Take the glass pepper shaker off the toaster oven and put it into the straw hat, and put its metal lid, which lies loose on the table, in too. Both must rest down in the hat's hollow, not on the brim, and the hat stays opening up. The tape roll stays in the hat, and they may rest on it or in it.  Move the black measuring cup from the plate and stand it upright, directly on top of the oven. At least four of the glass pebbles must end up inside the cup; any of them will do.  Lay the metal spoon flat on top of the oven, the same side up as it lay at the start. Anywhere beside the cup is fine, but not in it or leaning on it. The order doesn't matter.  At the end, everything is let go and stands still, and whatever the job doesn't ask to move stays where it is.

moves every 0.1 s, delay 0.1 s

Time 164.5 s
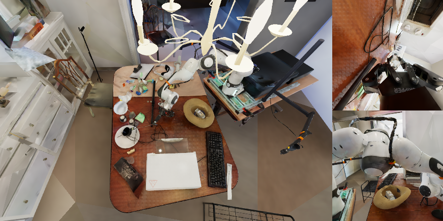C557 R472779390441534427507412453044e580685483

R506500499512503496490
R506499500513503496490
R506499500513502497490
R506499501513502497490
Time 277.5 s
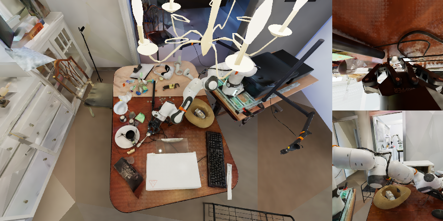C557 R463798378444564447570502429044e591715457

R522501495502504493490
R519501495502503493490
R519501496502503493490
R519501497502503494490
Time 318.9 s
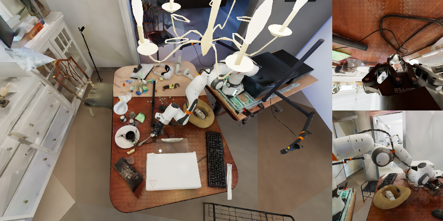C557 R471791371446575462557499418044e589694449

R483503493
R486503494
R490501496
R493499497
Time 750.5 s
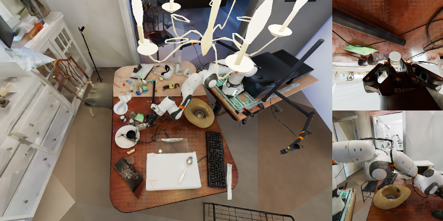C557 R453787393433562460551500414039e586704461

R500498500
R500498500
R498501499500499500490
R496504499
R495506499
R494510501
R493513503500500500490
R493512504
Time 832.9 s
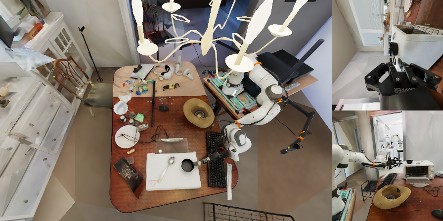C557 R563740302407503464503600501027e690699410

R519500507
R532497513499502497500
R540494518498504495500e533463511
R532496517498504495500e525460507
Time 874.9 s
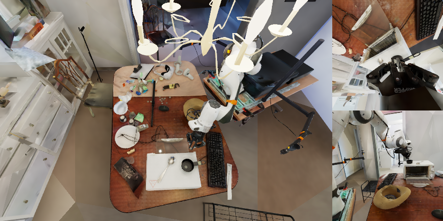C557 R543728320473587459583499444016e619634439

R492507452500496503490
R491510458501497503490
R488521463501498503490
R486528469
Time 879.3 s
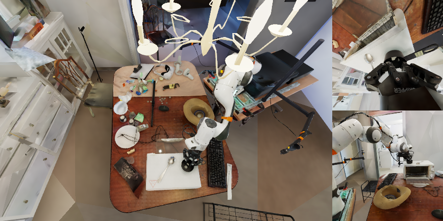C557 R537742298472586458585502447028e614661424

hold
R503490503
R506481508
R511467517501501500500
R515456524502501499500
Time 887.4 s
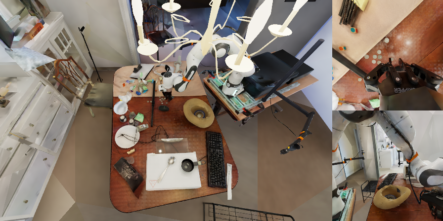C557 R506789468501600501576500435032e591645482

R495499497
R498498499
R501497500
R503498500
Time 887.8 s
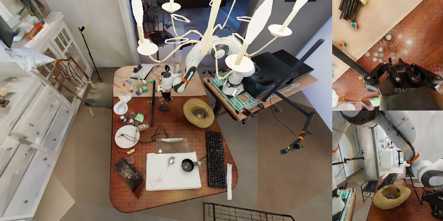C557 R503790467500600501577501436032e590647482

R503498500
R503498500
R503498500
R503498500
R503498500
R503498500
R503498500
R503506501
R503513501
R501517501
R499517501
R497518501
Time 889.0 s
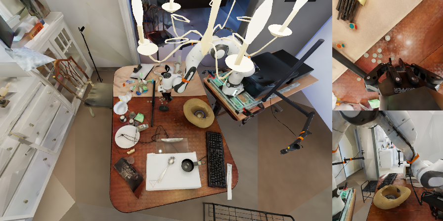C557 R505791467501600501577500436032e590647482

R495518501
R494517502
R493517502
R492517502
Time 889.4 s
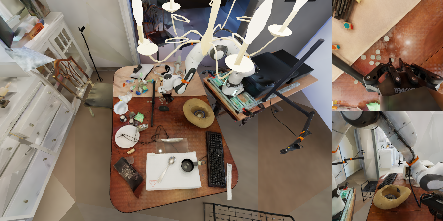C557 R506795466501600500577499436032e589649482

R491516502
R490514502
R490511502
R490509502
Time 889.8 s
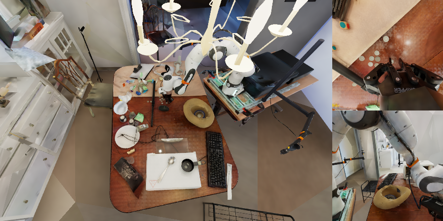C557 R506797466501600500577499436032e588651482

R490507503
R490507503
R491507503
R492507502
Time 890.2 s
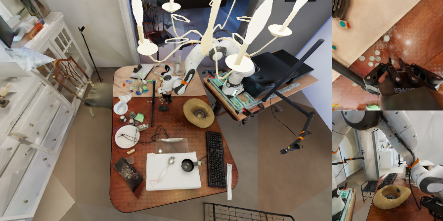C557 R505798466501600500577499436032e588651482

R495505501
R497503501
hold
hold
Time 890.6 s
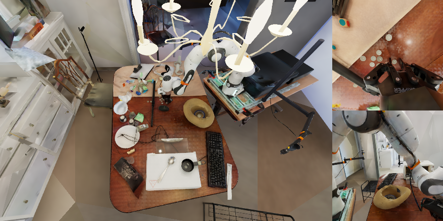C557 R504800467500600500577500436032e587653482

R500498500
R501498500
R501498500
R502499500
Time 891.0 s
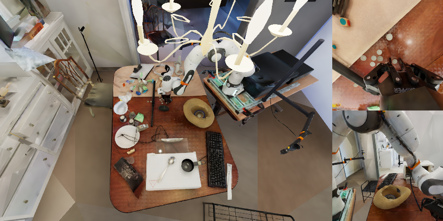C557 R503799467500600500577500436032e587654482

R502499500
R502499501
R502498501
R502498501
R502498500
R502498500
R502498500500501499469
R502498500500501499469
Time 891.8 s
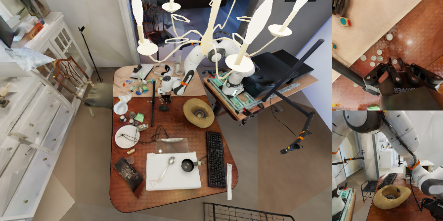C557 R503800467500600500577500436031e587654482

R502498500500501499472
R502500500500501499482
R502500500500501499484
R502500500500501499484
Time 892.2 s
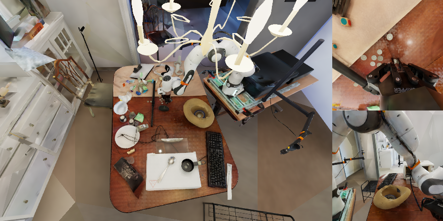C557 R503799467500600500577501436016e587654482

R502500500500501499484
hold
hold
hold
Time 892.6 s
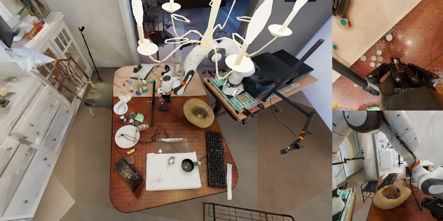C557 R504799467500600501577500436016e587653482

hold
R500488499499499501490
R500477499498498502490
R502457492497496503490
R505442484496494504490
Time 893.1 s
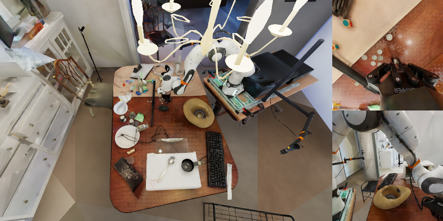C557 R503797467500600500577501436016e588651482

R512439466495493504490
R518443452495492504490
R521458447495492504490
R521471448495493503490
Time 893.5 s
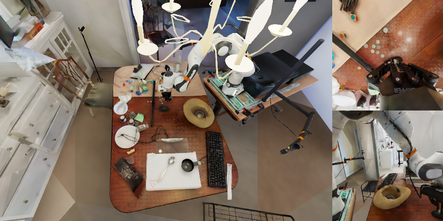C557 R504780457495600497580502440016e594641481

R518480452496495503490
R512489466496497503490
R508489467496497504490
R507488464496497505490
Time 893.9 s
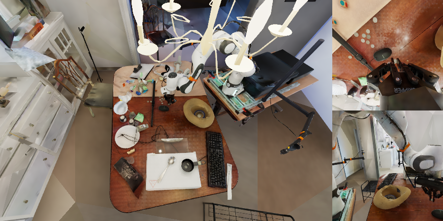C557 R510774443494600494584502445016e599635478

R507485458495497505490
R506487465496498504490
R506485463496498504490
R506484462496498505490
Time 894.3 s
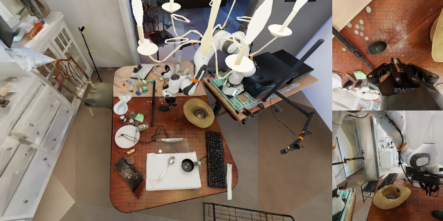C557 R512771433492599491585502448016e601633475

R507483457495497505490
R506486465496498504490
R506486464496498504490
R505485462496498505490
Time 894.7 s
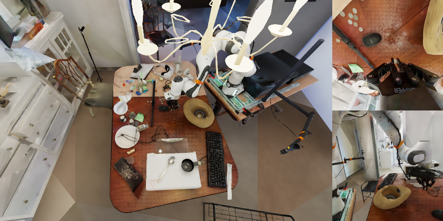C557 R515767422490599489587504451016e603631472

R506484457495497505490
R505486465496498504490
R506486464496498504490
R505485462496497505490
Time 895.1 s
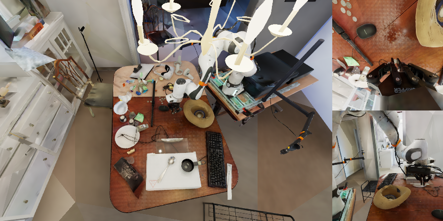C557 R517763411488598486588505453016e605630469

R506483457495497505490
R504486465496498504490
R504485464496497504490
R503485462496497505490
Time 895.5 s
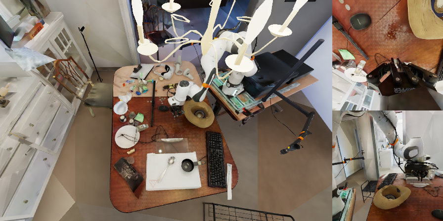C557 R521759399486597483590506456016e607629466

R503483456496497505490
R501486463496497505490
R500485461496497505490
R499484459496497505490
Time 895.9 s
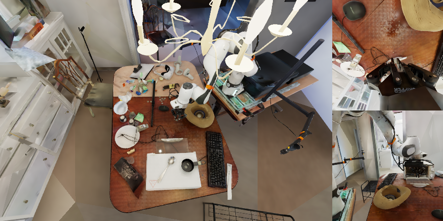C557 R524756389484597480591507459016e609628463

R500483455496497505490
R498486462497497505490
R499486460497497505490
R499486459496496505490
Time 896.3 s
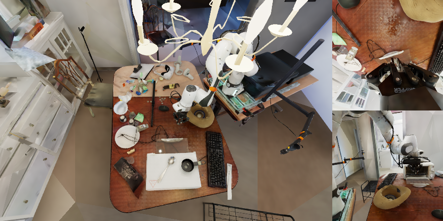C557 R526752379482596478592508461016e610628460

R499485455496496505490
R497488462496497504490
R498488460496497504490
R498488457496497504490
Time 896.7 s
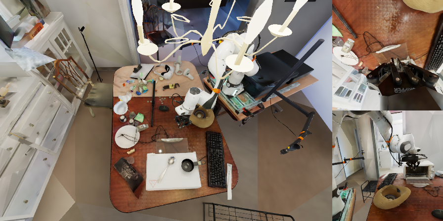C557 R529747368480595475593510464016e612628457

R499488452496496505490
R497492459497497504490
R498493457497497504490
R497492456497497504490
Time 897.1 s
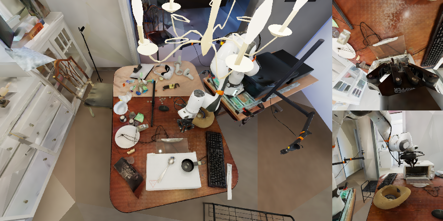C557 R532743357478593472594512467016e613629453

R497491452497496504490
R495494461497497503490
R496493459497497503490
R496493458497497504490
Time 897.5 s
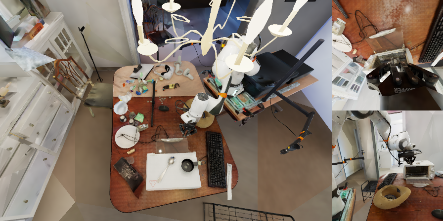C557 R535739346476592468594514470016e614630450

R497491452497497504490
R496494460498497504490
R497494458498497504490
R496493457498497504490
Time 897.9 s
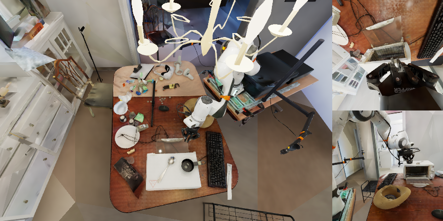C557 R537735335475590465595516473016e615632446

R497491452497497504490
R495494460498497503490
R496494458498497503490
R496494456498497504490
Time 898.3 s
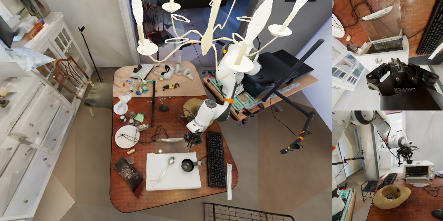C557 R540731323474589462596517476016e615636441

R497492451497497504490
R496495460497498504490
R494501457498498504490
R491506455498498504490
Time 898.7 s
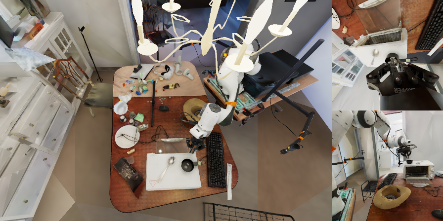C557 R542728313473587459596519478016e616639437

R489508463498498503490
R486518467498499502490
R482525473
R480528477
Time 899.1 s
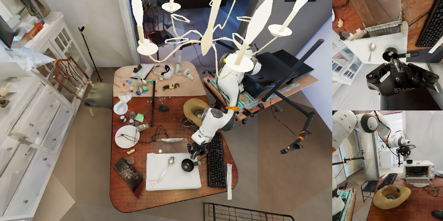C557 R543729305473587458596520480016e615646432

R480527479
R483522481
R485518483500499503490
R486515486500499503490
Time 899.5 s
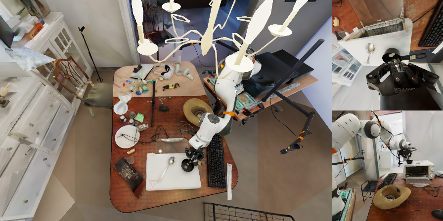C557 R540736300473587458596519479016e613654428

R487514487500499503490
R488513489
R488514490
R488514490
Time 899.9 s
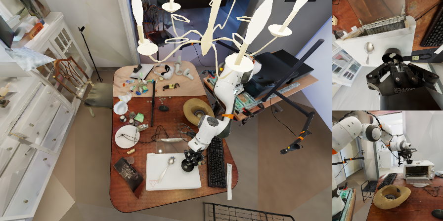C557 R539738298473587458596520479016e613658426

R488513491
R489510493500498503490
R490508494500498503490
R491506495500498503490
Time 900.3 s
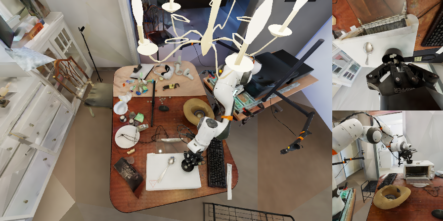C557 R538740297473586458596520478016e613661425

R492505496500498502490
R493505496500498502490
R493505497
R495504497
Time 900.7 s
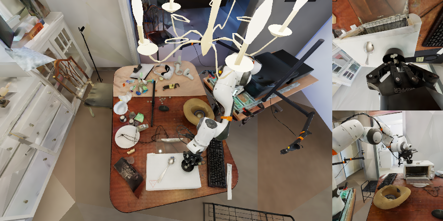C557 R537741297472586458596521479016e613663424

R497503498
hold
hold
R501498501
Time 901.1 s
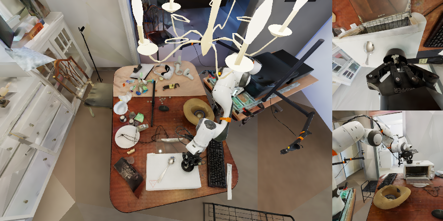C557 R536742296472586457596521480016e612665424

R501498501
R501499502
R501499502
R501499502
R501499502
R501499502
R501499502
R501499502501500500514
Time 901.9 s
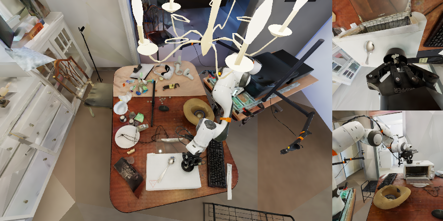C557 R536742296472586457596522480016e612665424

R501499502501500500511
R501499502500500500511
hold
hold
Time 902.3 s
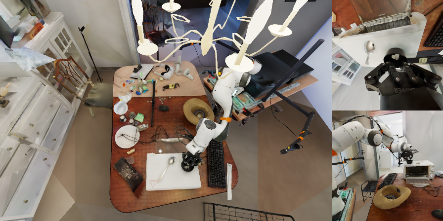C557 R536742296472586457596522480027e612665424

R501501502
hold
hold
hold
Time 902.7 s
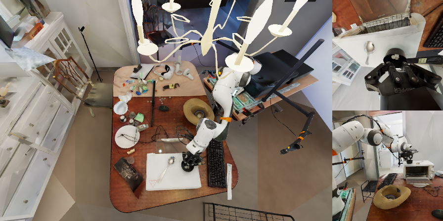C557 R536742296472586458596522480027e612664424

hold
hold
R502490504
R506480509
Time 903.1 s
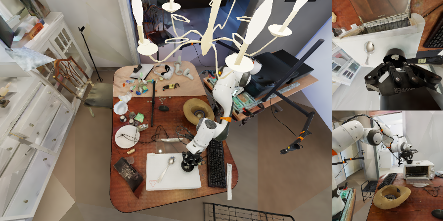C557 R536742296472586457596522480027e613663424

R511466517500504498500
R516455524501508497500
R513462534502510496500
R509475543502511495500
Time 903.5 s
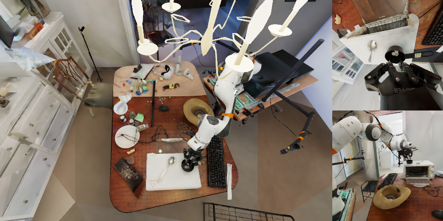C557 R537733299470585457595521477027e613655427

R502494550503511494500
R496508553502512494500
R493514552501512494500
R497511535500509495500
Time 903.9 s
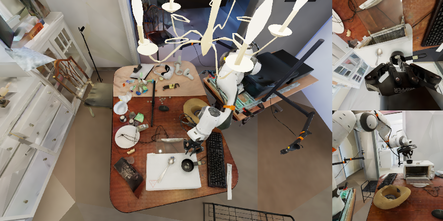C557 R536729313469588463592519467027e615643434

R498510532500509495500
R498508531499509494500
R496508535499511494500
R497505527498509495500
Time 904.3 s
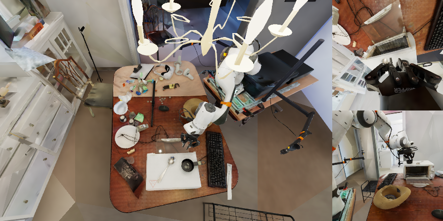C557 R533734325469589467590516458027e615638438

R495505529499509495500
R495506530499509495500
R493507534499511495500
R495505525498509496500
